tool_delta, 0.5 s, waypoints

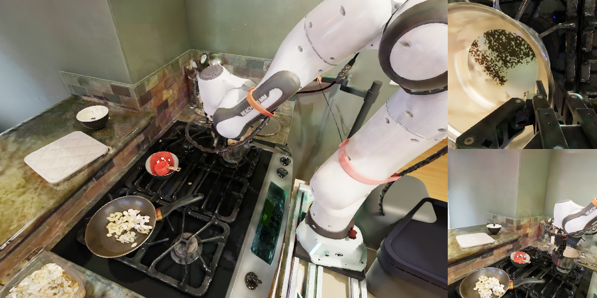R 3 563 671, 12 96 25, -43 27 -86, 16. Camera 699, 0 66 76, 100 0 0

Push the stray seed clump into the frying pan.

R502501501500501501518
